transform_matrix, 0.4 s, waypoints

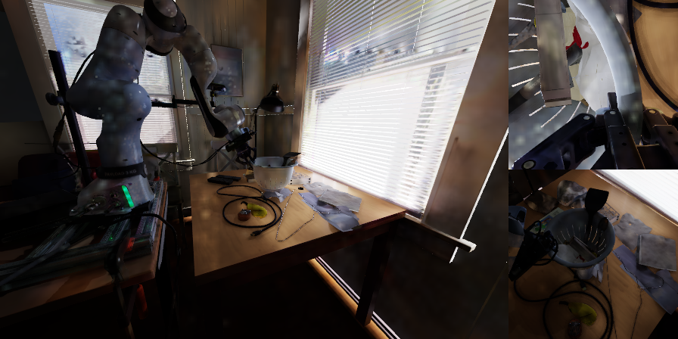R 534 125 148, 48 -18 -86, -81 30 -51, 15. Camera 171 -675 387, 40 87 -28, 91 -42 0
matrix: -0.348 -0.808 0.475 0.534 -0.937 0.300 -0.177 0.125 0.000 -0.507 -0.862 0.148; gripper: 0.015

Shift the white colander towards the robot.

matrix: -0.349 -0.803 0.483 0.533 -0.937 0.300 -0.179 0.125 -0.001 -0.515 -0.857 0.141; gripper: 0.000
